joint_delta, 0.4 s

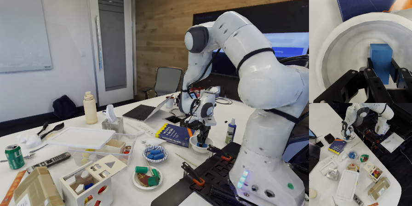R joints -15 52 -16 -123 60 167 87, 369 -308 35, 0 0 -100, 14 -99 0, 30. Camera -97 557 635, 69 -65 -33, -68 -74 3

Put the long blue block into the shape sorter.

R553436445451460466539471
